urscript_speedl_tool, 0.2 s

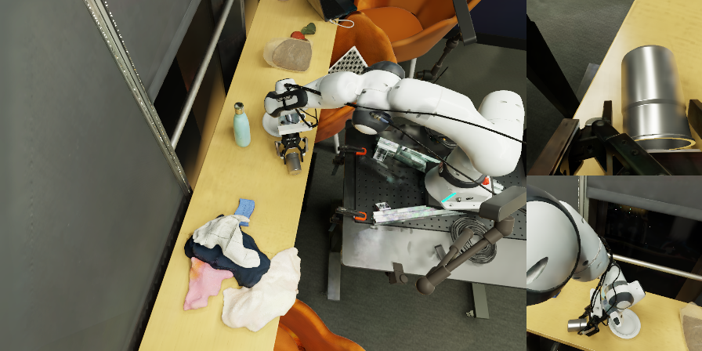R 111 1369 748, 12 70 -70, -99 0 -17, 71. Camera 1394, -1 89 45, 100 1 0

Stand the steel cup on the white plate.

speedl(in_tool([-0.006, 0.001, 0.003, 0.00, 0.00, 0.00]), a=5)
rq_move(164)
